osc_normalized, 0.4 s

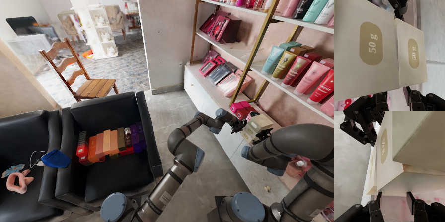R 439 -623 49, 65 -9 -75, 31 -87 38, 47. L 547 -576 45, -5 -79 -61, -22 61 -76, 31. Camera -103 35 945, 70 3 -72, 0 -100 -3

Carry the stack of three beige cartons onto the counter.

[-0.043, -0.012, 0.003, 0.000, 0.000, 0.000, -0.05, 0.057, 0.021, 0.002, 0.000, 0.000, 0.000, 0.29]
